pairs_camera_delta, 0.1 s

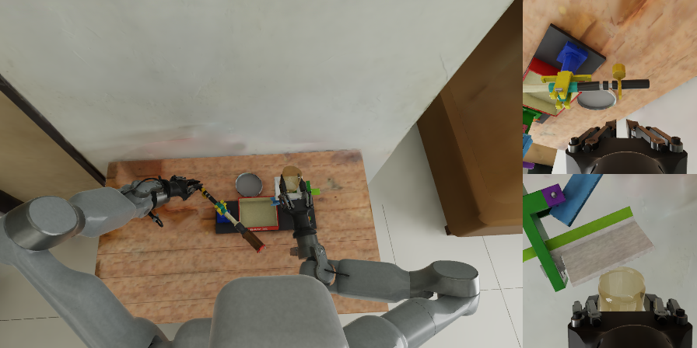R 92 10 1054, -19 -93 32, -91 5 -40, 60. L -222 34 1199, 50 -12 86, -70 -64 32, 16. Camera 1272, 0 -44 -90

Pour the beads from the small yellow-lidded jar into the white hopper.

R: position x=+1 y=+3 z=+3 rotation rx=+0.0 ry=+0.0 rz=+0.4 grip=-41 | L: position x=+0 y=+0 z=+0 rotation rx=+0.1 ry=+0.0 rz=+0.0
